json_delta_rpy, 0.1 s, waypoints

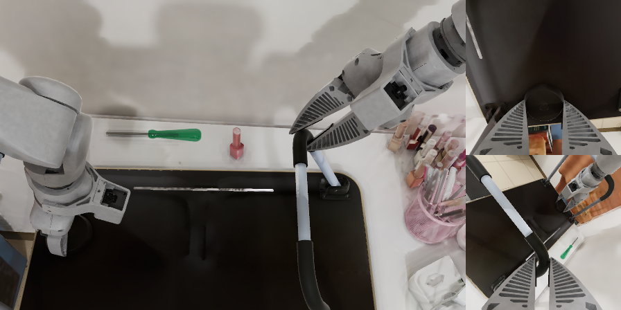R 447 -54 226, 0 57 -82, 58 67 46, 23. L 350 331 32, 2 23 -97, -99 10 0, 66. Camera 38 26 856, 50 3 -86, 6 -100 0

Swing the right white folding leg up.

{"right": {"position": {"x": 2.4, "y": -31.9, "z": 11.0}, "rotation": {"roll": 3.5, "pitch": -0.7, "yaw": 0.7}, "grip": 0.15}, "left": {"position": {"x": 0.9, "y": -0.2, "z": -0.1}, "rotation": {"roll": -0.2, "pitch": -0.1, "yaw": 0.0}, "grip": 0.21}}
